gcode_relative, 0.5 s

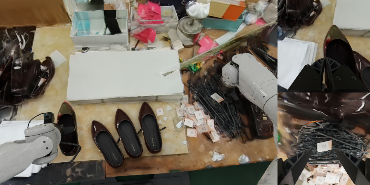R 442 -434 59, 2 -10 -99, -90 -44 3, 69. L 320 297 120, 39 20 -90, 17 -98 -14, 8. Camera 101 -20 915, 41 -3 -91, -8 -100 0

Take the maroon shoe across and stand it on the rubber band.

T1 G91 G1 X0.0 Y0.0 Z0.0 A0.0 B0.0 C0.0 S70.1
T2 G91 G1 X0.5 Y0.2 Z-12.5 A0.0 B0.0 C0.0 S0.0
